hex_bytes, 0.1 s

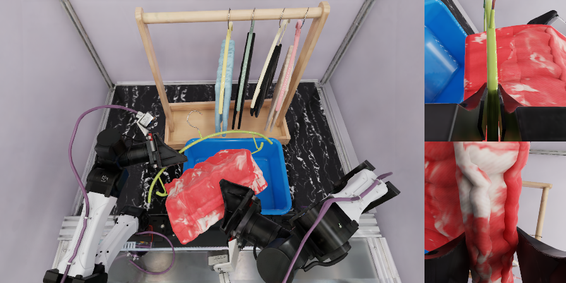R 25 517 163, -79 28 55, -20 -96 20, 50. L -92 611 300, 96 7 27, 21 -83 -51, 11. Camera 957, -1 87 50, 100 1 0

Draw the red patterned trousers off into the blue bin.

8028417DC7EC815801E5A7FC7F57FF800800854FFF
